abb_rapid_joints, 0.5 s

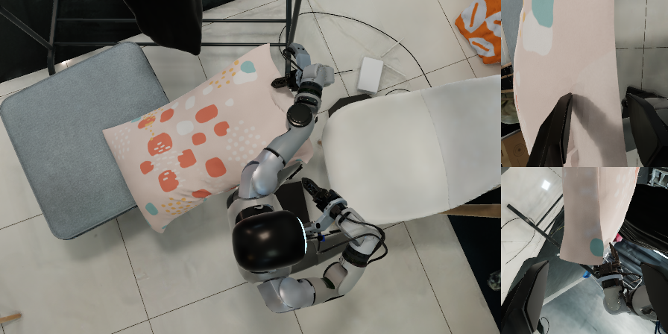R joints -62 -13 37 7 -21 -72 65, 158 109 753, -34 75 -57, -54 34 77, 78. L joints -75 52 125 66 53 60 84, 143 434 681, -62 26 -74, 77 4 -64, 45. Camera -34 14 1878, 3 16 -99, 98 -21 0
T_ROB_R: MoveAbsJ [-62.4,-13.3,37.0,7.0,-21.0,-72.1,65.1], vmax, fine, tool0;
T_ROB_R: g_MoveTo 78.0;
T_ROB_L: MoveAbsJ [-74.9,52.4,125.2,65.6,52.7,60.2,83.7], vmax, fine, tool0;
T_ROB_L: g_MoveTo 45.2;

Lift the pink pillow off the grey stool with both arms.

T_ROB_R: MoveAbsJ [-64.3,-8.1,37.7,12.5,-24.8,-76.8,63.5], vmax, fine, tool0;
T_ROB_L: g_MoveTo 15.0;
